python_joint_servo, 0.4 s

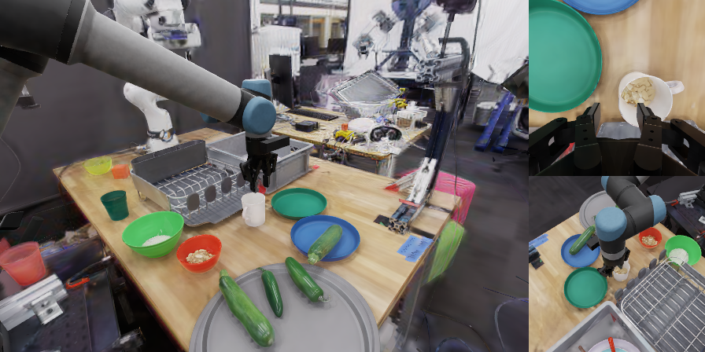R joints -191 -52 84 -119 -90 79, 696 0 114, -5 0 -100, -100 0 5, 42. Camera 203 -545 495, 62 66 -43, 71 -70 -6
arm.servo_j([-3.332, -0.916, 1.458, -2.069, -1.576, 1.378])
arm.gripper.move(0.042)

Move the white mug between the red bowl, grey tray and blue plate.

arm.servo_j([-3.337, -0.866, 1.505, -2.166, -1.577, 1.374])
arm.gripper.move(0.038)
